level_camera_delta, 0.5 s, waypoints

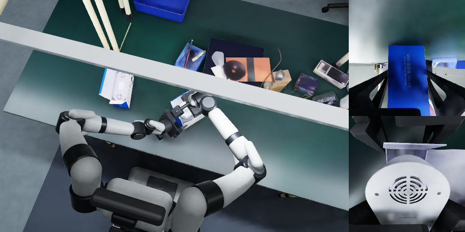R 94 1198 413, 1 100 1, -54 0 84, 68. L 37 1256 374, 67 57 47, -57 0 82, 80. Camera 1319, 1 95 30, 100 -1 0

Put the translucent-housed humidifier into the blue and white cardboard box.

R500501499500500500515 L500500500500501500497
